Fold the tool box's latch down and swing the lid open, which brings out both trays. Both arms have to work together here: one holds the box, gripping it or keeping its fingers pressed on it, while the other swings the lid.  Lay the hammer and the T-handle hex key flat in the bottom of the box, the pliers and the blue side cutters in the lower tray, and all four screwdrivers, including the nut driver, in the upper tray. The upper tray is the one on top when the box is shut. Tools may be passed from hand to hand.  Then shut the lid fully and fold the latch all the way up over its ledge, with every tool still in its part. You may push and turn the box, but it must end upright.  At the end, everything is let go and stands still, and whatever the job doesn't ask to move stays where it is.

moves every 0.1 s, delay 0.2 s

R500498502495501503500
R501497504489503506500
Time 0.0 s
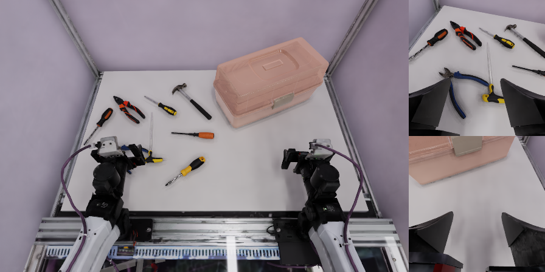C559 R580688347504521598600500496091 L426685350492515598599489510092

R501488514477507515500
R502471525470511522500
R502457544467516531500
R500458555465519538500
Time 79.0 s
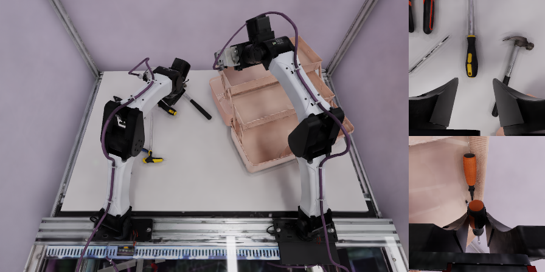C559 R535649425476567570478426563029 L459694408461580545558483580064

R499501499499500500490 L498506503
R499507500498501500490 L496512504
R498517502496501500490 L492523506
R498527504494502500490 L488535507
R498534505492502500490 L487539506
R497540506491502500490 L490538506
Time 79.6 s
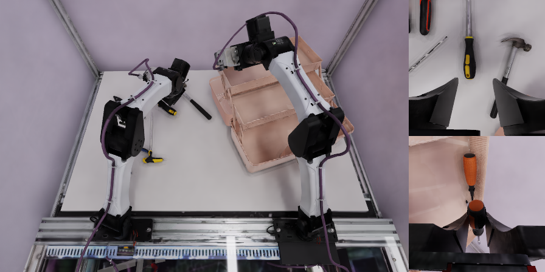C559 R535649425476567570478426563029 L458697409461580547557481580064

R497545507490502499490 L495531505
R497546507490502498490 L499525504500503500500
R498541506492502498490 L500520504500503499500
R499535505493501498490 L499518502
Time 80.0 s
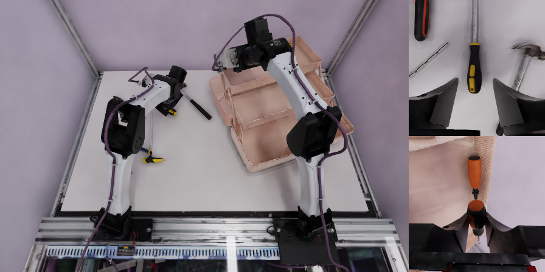C559 R535654426477570567478429567029 L455706411460580546557482580064

R499530504493501499490 L499518500
R499531504493501499490 L499518499
R498531504493501499490 L500516498
R498527503494501499490 L500513497
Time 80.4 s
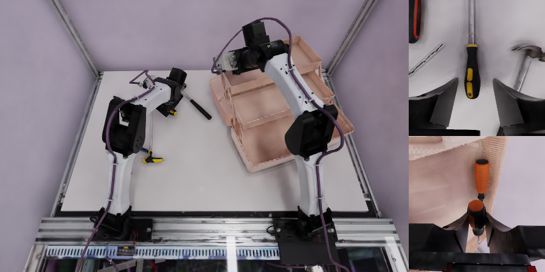C559 R534658427477572566478430568029 L455708412461579547557481580064

R499521502495501499490 L499511496
R499518502496501500490 L499510496
R500518502496501499520 L499510496
R499518502496501499520 L499510496498502500500
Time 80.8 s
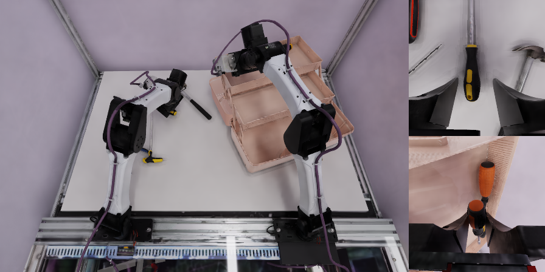C559 R534660427478573565477431569029 L455709413461579547557480580064

R499518501496501499519 L499508496
R499515501497501500500 L500506497
R501508500 L502502500
R501502499
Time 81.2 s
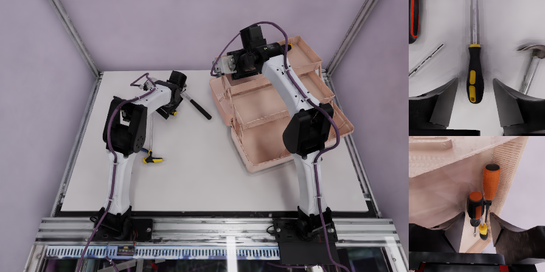C559 R534664428478575563477433571047 L455712412461579547558482579064

R500502499
R500502499
R500502499
hold
R500502499
R500502499
R500502499
R499502499
R500502499
R500502499
R500502499
R500502498
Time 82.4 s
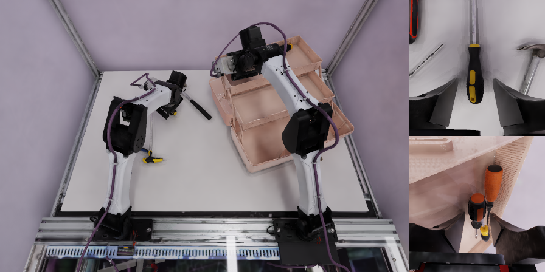C559 R534664428478574563478433571047 L455712412461579547559482579064

R500502498
R500502498
R500502497
R500502497
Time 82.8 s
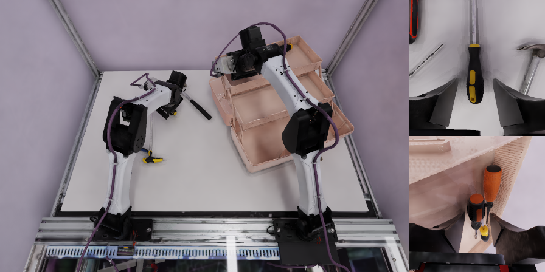C559 R534664428478574564478433571047 L455712412461579547559482579064

R501494496 L500502500499500500475
R502486495501500500500 L500503500499500500475
R502475493503500501500 L500502500500500500460
R503465491505500502500 L499501500500499501460
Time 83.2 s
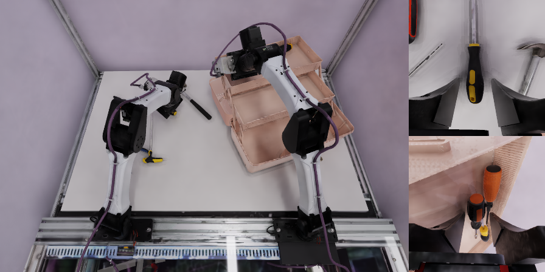C559 R534664428478574564478433571047 L455712412462580547559482579049

R504446488509500504500 L498500500501499501466
R505427486513500507500 L498500500501499502472
R502401487520501516500 L498500500501499502472
R499383488524501523500 L498500500501499502472
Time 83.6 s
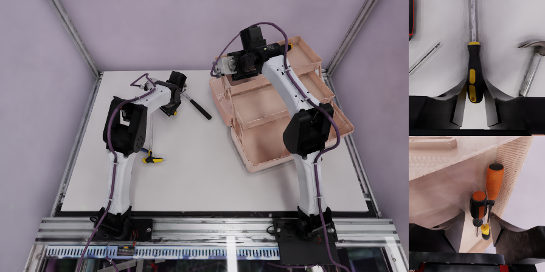C559 R535661426478574564479433571047 L456712412463581546559482579029

R495373484525502533500 L497500500
R494369482525503539500 L497500500
R487372470519505549500 L497490500
R482373457513506556500 L497480500
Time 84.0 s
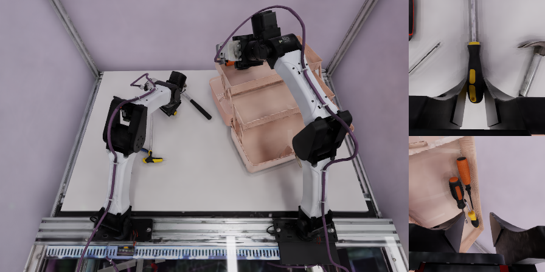C559 R534639421468561572492422562047 L456712412463581546559482579029

R473393444500507560512 L497465500
R467414437489508562512 L497450501502499501490
R460445435476508559509 L501434499507500497490
R455474433465508555500 L506421500514501492490
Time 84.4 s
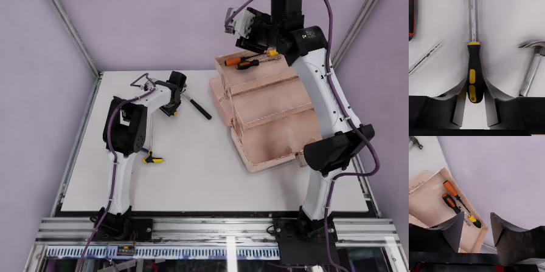C559 R531615412453540579534426558054 L455712411463581545559483579029

R456496435457510550500 L517413486523504480490
R459508435452513545500 L528408474531508469490
R461512434449516541500 L541404463537514459490
R462516433447517537500 L554397465542519452490
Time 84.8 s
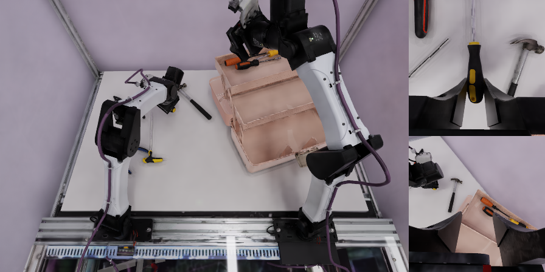C559 R518612395442541571567474570058 L456701406469581550558475578029

R464519435446519533500 L565390469544526450490
R465520438446520529500 L573386468544531450490
R470514446452519524500 L573383463543536454490
R473507452459518521500 L570382456542538457490
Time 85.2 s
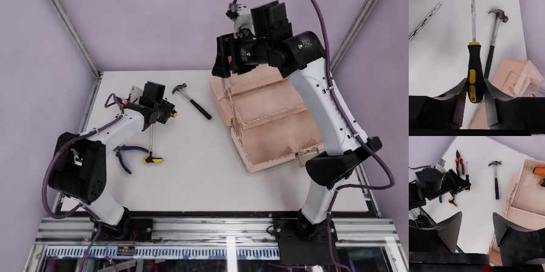C559 R506624375438559552578537551058 L466680388511565575546430554029

R481498464471514516500 L561384447541540462490
R486492473480511513500 L554386439541541466490
R491483483491507510500 L543397439537537472490
R495480490498504508500 L535407439535534477490
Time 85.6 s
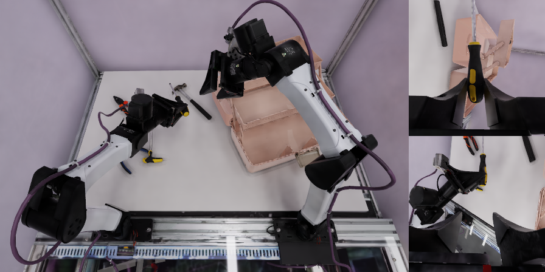C559 R499632364438569537578560518058 L481659375553531579527406519029

R497479493502501506500 L526423450529527483490
R497479494504499505500 L518437458525521487490
R498480494505499505500 L512450470519514491490
R498480495505498504500 L508460478515510493490
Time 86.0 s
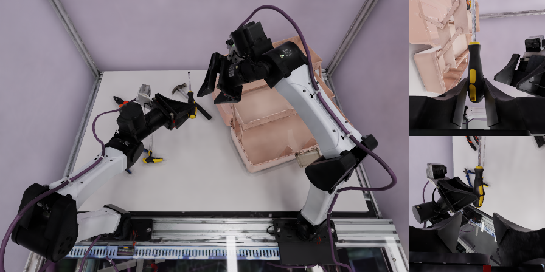C559 R499632363438570536577563510058 L488645364572507569513401497029

R498481496506498504500 L505465483513507495490
R498484498505499503500 L504468485512505496490
R497488501504499503500 L503471487511504496490
R498491503504499502500 L503471488511504496490
